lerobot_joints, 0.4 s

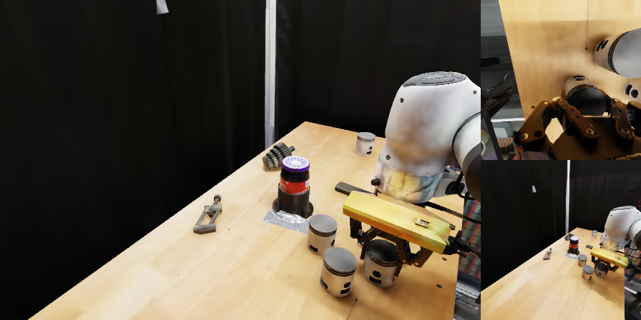R joints 26 16 -6 -144 6 161 108, 437 153 37, -1 0 -100, 100 -6 -1, 58. Camera 412 612 475, 53 -69 -48, -80 -60 -3
{"j1.pos": 25.8, "j2.pos": 15.5, "j3.pos": -6.1, "j4.pos": -144.0, "j5.pos": 5.7, "j6.pos": 160.7, "j7.pos": 107.8, "grip.pos": 66}

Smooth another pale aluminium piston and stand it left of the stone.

{"j1.pos": 26.3, "j2.pos": 16.8, "j3.pos": -6.6, "j4.pos": -142.7, "j5.pos": 5.1, "j6.pos": 160.6, "j7.pos": 109.0, "grip.pos": 20}
